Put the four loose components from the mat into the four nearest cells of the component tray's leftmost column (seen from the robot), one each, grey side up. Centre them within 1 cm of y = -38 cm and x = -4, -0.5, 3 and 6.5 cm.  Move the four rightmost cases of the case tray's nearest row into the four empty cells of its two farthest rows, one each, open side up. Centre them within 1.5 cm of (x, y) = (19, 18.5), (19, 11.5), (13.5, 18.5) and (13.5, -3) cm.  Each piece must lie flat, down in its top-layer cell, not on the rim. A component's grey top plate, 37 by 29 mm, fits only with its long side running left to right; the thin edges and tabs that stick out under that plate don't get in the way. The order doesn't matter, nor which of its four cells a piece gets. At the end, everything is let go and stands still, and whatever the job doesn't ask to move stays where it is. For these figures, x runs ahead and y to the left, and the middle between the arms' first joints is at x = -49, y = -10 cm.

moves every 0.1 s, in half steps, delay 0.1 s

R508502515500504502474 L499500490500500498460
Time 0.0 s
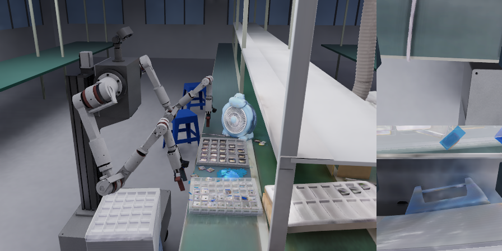C520 R498703596527596498488501401075e422691589 L536701796499600502491502400074e474679807

R519500526498508502474 L498500482500500496460
R537502564501518506481 L494502458499502494460
R552504595501526508500 L490504441499502490461
R560500614501528508500 L489504431499502488477
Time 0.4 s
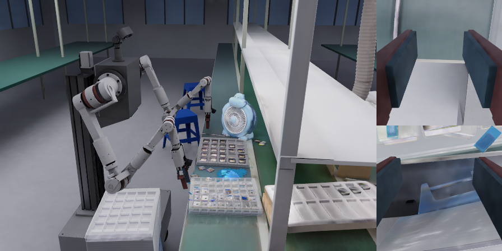C520 R503704608522597496476501403051e430690598 L535701788504600501490501400021e472681803

R561498618503528510500 L487502429499502488490
R561494620503528510500 L486498427499502490500
R561492620503528510500 L489498429497502490500e477514450
R561492620505528510500 L489498429497504488500e475514452
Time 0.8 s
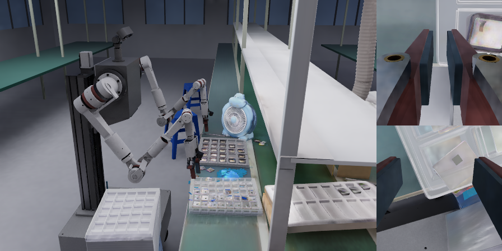C520 R514705634511599495454500411051e445685620 L532701773513599499489501401010e467684796

R561492618505528510500 L486500427499504488500
R559492619507528509500 L488500427499502488500
R559494621507530509500e555440569 L489500429497502488500
R548504597505524506500e545452542 L488502441499502490500
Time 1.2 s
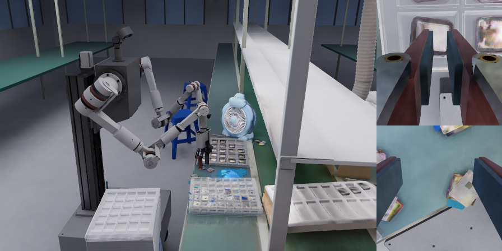C520 R525705660501600499434500425051e455675638 L530701758522598497487500401010e462687789

R540514570502516504500 L491504455499502494500
R524522540502510502500 L495512474e493506509
R516522516500506500500 L499520490500500498500e492506521
R510520495e509504471 L502520500
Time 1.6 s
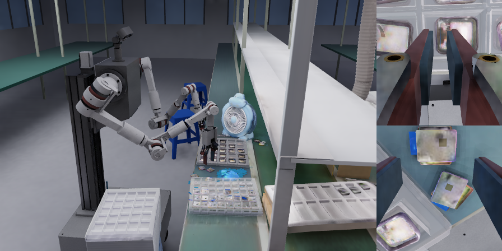C520 R530709671499600501429500430051e460670643 L529703751525597495485499401010e459688787

R509514489e512506461 L500518502
R512508481 L500510502
R509500489
R507498491
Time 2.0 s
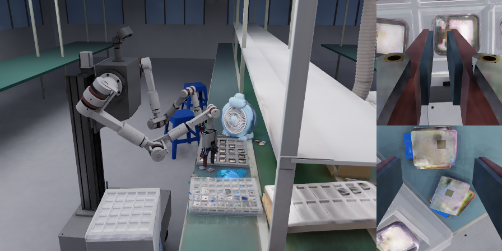C520 R530712671498600501428500430051e460671640 L528705750525597495485499401010e458689789

R507496491
R507496491
R509498491
R506498495
R504498498
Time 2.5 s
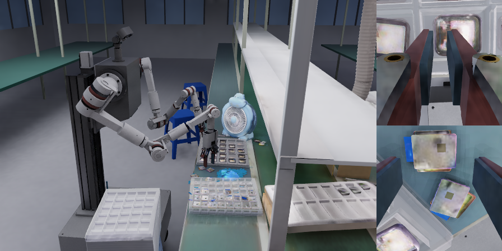C520 R531711670499600501428500430051e461670640 L529706751525597495485499401010e457689789

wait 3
R508498495500496500500 L506514499500496500500
R513494493500494500500 L514528501500492500500
R509510493 L508534501
R504526498e499508476 L504534502
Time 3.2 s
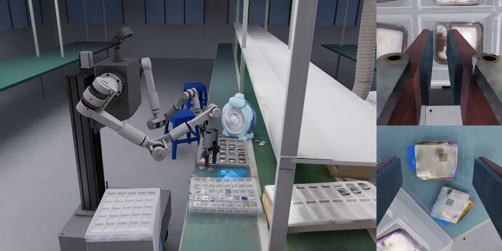C520 R533712669500600501430500429051e462670638 L531711750526597496489499401010e456690790

R500532500e499510472 L503522506
R499530494 L501512510
R500522498 L501508508e500502518
R498516500 L501510506e500502518
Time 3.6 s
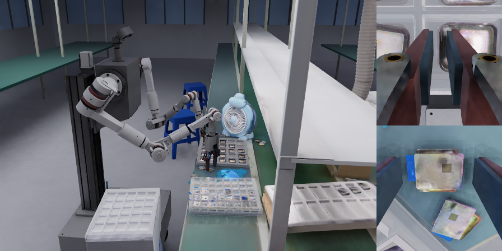C520 R533717669500600500430500429051e462671635 L531713751526597496489499401010e455690791

R498508500500500500476 L502506504502500500490
R500502500500500500476e506500481 L500502502502500500490
R500500500500500500483e508500481
R502502496500500500492
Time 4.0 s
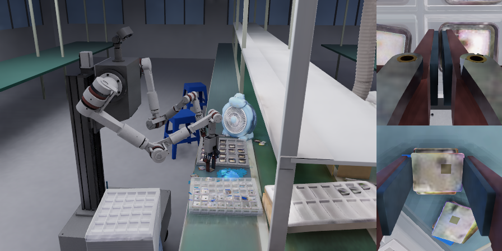C520 R533718669500600501430500429036e462672633 L531714752526597497489500401002e455690793

R500500498500500500492
R500500500500500500492
hold
hold
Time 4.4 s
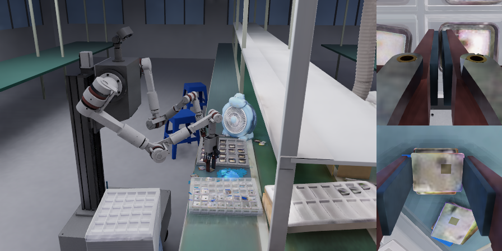C520 R533718669500600501430500429036e462671633 L531714752526597497489500401002e456690793

R500480500 L502480500
R500460500 L504462500
R504444479500490500490 L523448504
R510436461500482498490 L535442508
R519434412500464498490 L581460522
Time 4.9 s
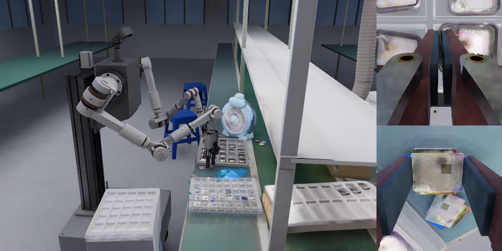C520 R533707663499600501439500421036e467668625 L537704754525597497489500401002e465685792

R525434371500444500490e541474391 L620482532
R530460346500440498490e529480374 L635490542
R532486344500440498490 L637494542
R523502371498452500490 L612498536
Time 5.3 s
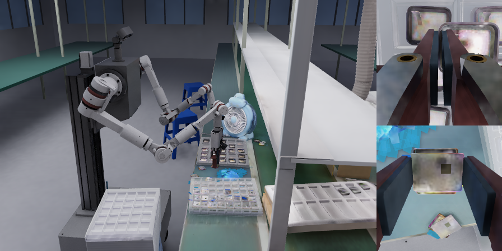C520 R539700633499600501480501402036e471665607 L564703761526597497489500401002e478677794

R517504398498464498490 L588498529
R508512441500478500490 L552508517500498500498
R505520469500492500490 L525518509
R501520492 L508520503
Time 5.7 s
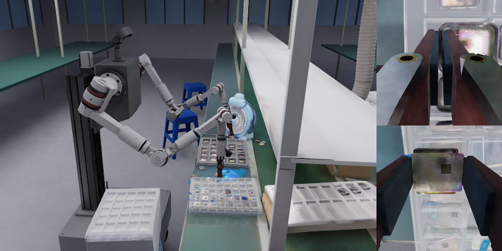C520 R541702623500600501495501400036e470665597 L574705764526597497490500401002e484672796

R500518496e491512511 L502516502
R500510500e495508513 L500510500
R498504504
hold
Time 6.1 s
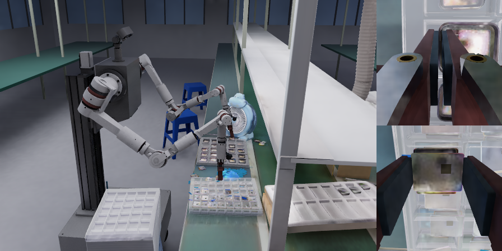C520 R541704622500600500495500400036e469666597 L574707764526597497490500401002e484673796

hold
R501504506 L498510498
R501510512 L496520498
R501514512500498500490 L496526498
R501514510 L498526500
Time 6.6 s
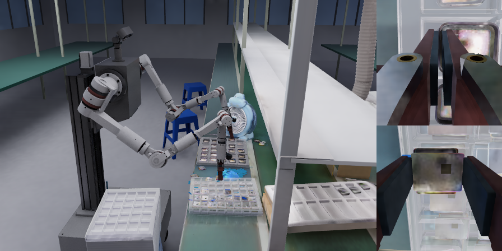C520 R541706624500600501495501400036e469666598 L574711764526597497490500401002e482674796

R501512506 L500520500
R500512502 L500516500
R500506500500500500514 L500508500500498500514
R500502500500500500513 L500504500500498500509
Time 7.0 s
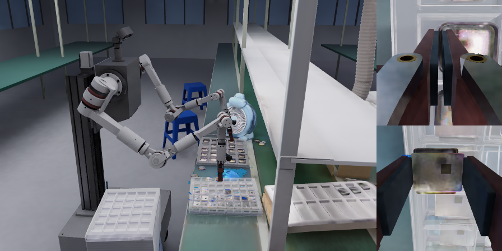C520 R541707625500600501496501400038e468667599 L574713764526597497490500400004e481674796

R498502500500500500509 L500500500498500500506
Re499502510
Re499502510
hold
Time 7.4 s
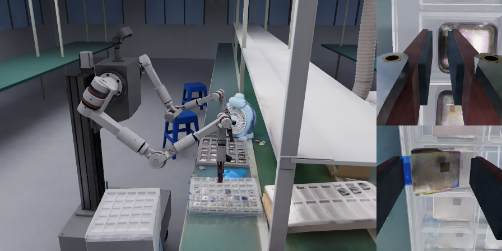C520 R541708624500600500495500400047e468667599 L574714764526597497490500400011e481675796

hold
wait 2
R500480500 L502480500
R500460500 L504460500
R502464502500488500495 L491444491500498498500
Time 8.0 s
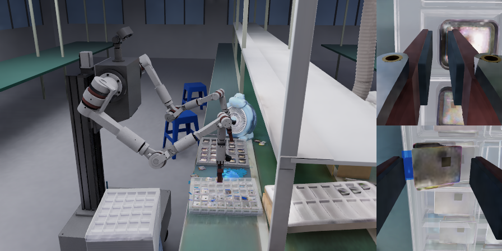C520 R541704625500600501497501400047e469666599 L573709764525597497491500400011e482674795

R502476502500476500495 L474436485500496496500
R502486500500452500500 L446454463499492494500
R502490502500430500500 L422476448499488492500
R500494500498422500500 L409492437499488492500
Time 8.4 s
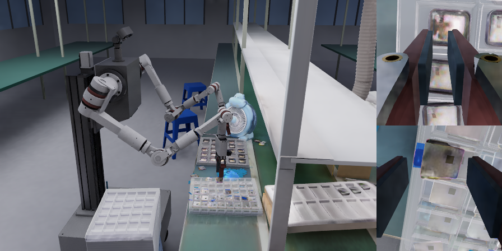C520 R541701626499600501532501405043e471664597 L563700758529596499497500400011e479676791

R500496500498420498500e503494488 L407496437499488492500
R502498500500420498500e501496490 L405502438499488492500
R500500504500420500500 L405502438499488492500e448530479
R498500502500418500500 L405504438501488492500e452526483
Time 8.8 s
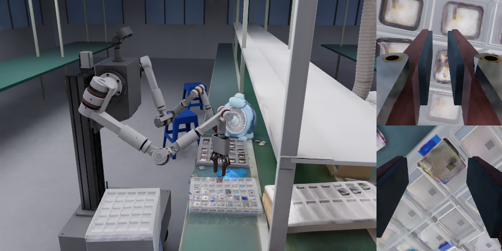C520 R540701626499600501581501442043e472661593 L543700745535594502508499400011e466684783

R500500500498418500500 L407502439501488492500
R500502498498436500500 L422504448499490494500
R502504500500452500500e500500500 L440506460500492496500
R502508500500470500500e495508509 L463514478e489508507
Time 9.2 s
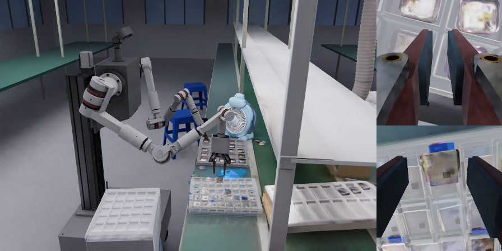C520 R541700626500600500600500490043e473660589 L528700736540592507517500401011e458687779

R500508502500488500500 L483520488e498506520
R498512500 L496520498
R500516500 L500516498
R500510500 L500510500
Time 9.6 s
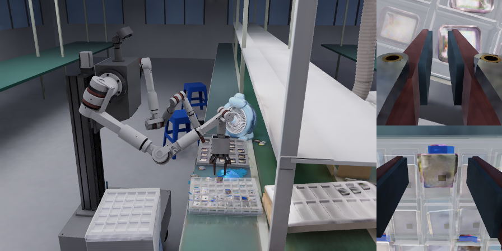C520 R541703627500600501600500495043e472660590 L525704733540592506517499401011e456688780

Re497508510
Re497506510
hold
hold
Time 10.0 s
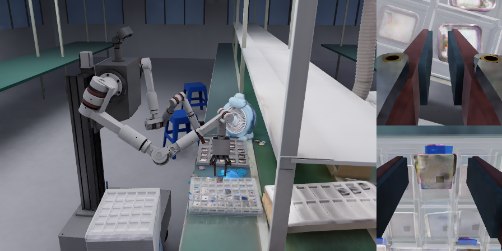C520 R541703627500600500600500495043e472662591 L525704734540592506517499401011e455689781

hold
R498510500 L508518497502502498500
R498520498 L514534495
R498520498 L508538499
R498514500 L504534502
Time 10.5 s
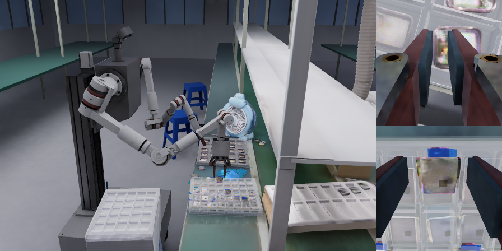C520 R540706627500600501600500495043e471663591 L527709733541591506516499401011e455690783

R498508500500498500478 L501522508
R500504498500498500478e495510513 L499512510
R500502498500500500486e496510517 L501510506
R498500504502500500494 L502510502e503500514
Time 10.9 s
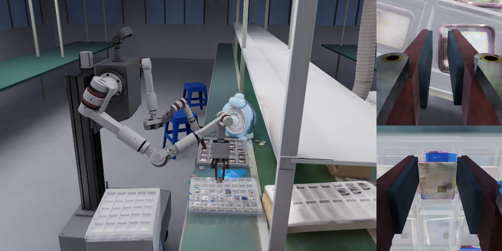C520 R541707626500600500600500495028e470664592 L528713734541591506516499401011e453691785

R500500502500500500494 L500506500500500500489e505500512
R500500502500500500494 L500502502500502500489
R500498496500500500504
R499496492
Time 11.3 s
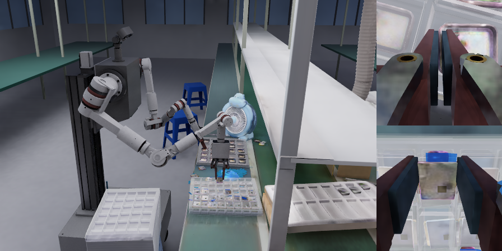C520 R541707626500600500600500496028e470664592 L528714734541591506516499401002e454691787

R499498488
R499500486
R499502488e495508509
R499502492e495508513
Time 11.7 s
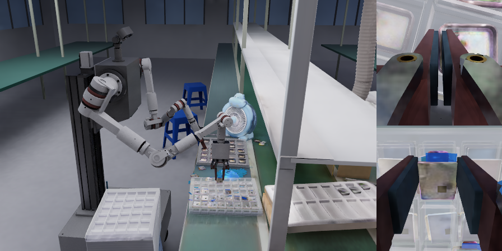C520 R540707624500600501600500496028e469665592 L528714734541591506516499401002e454691787

R500502498500500500514
R500500500500500500513
R500500500500500500509
hold
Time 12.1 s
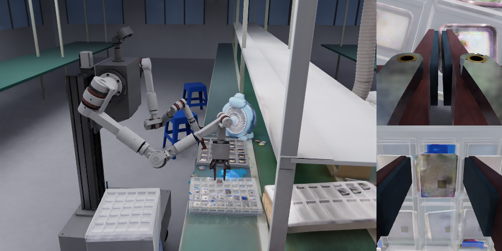C520 R540707624500600501600500496039e469665593 L528714734541591506516499401002e454691787

hold
hold
R500486500 L502480500
R500470500 L506460499
R497476514500498500500 L519448506
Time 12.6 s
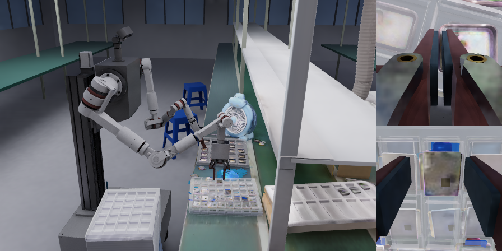C520 R540705624499600500600501496039e469665594 L528709735540591507515500401002e457689786

R493486527500494500500 L528442513500502500498
R482492556500486500500 L563462530500508500498
R472494581500480500500 L597484544498512498498
R468496596500476500500e496516559 L613492559500510498498
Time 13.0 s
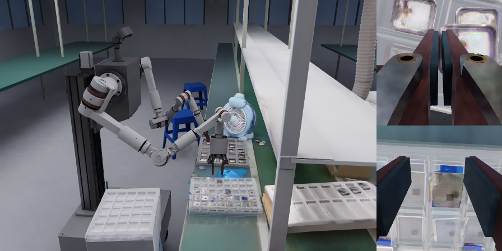C520 R536702634499600500600501504039e470665599 L540703740541591503509499400002e465685788

R468498598500476500500e497516563 L615494560502512500498e562466556
R466498600502476500500 L615494560500512500498e560462556
R466498598502476500500 L617494562500510498498
R466500598500476500500 L615496562500510500498
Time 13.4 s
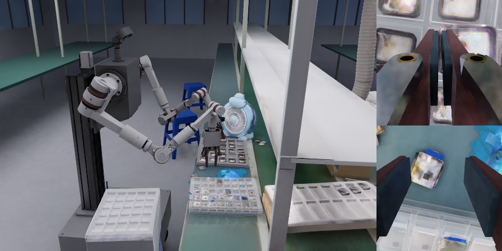C520 R530702654499600501598500522039e470667611 L564702751541591499499499400002e477678798

R464500602500476500500 L615500560502512500498
R471510584500480500500 L594500550502510498498
R477520565500484500500 L571500541500506500498
R486526538500492500500 L543508524
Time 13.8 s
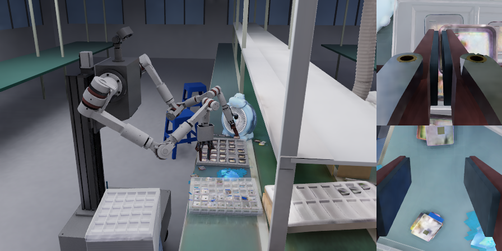C520 R523703671499600500593500537039e469668620 L584703761541591496491500400002e485671805

R494526519 L521516512500502500498
R498524504 L506520503
R500518496 L502518502
R500510496 L500510502
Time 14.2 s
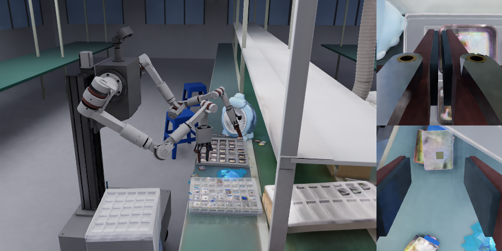C520 R522708674499600501593500538039e468669621 L587706762541591495490499401002e487670807

hold
hold
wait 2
R502508498500494500500 L498512500
R501516494500490500500 L498522498500498500498
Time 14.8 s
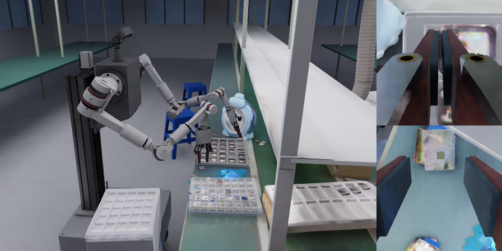C520 R522709673500600500592500539039e467670621 L587707762541591495490499401002e486670807

R501524494 L498528500
R500530498 L500526500
R498532500 L498522500
R498530500 L498516498
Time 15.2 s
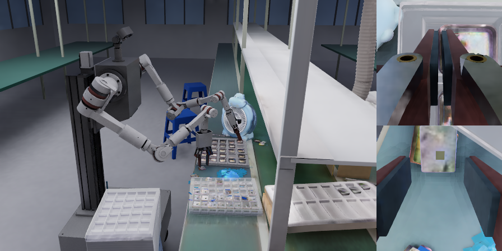C520 R522716673500600501591500542039e465672619 L587712763541591496491500400002e484672807

R500522498 L500510500500500500514
R500514500 L500504500500500500509
R500506500500500500480 L500500500500500500506
R498502500500500500480
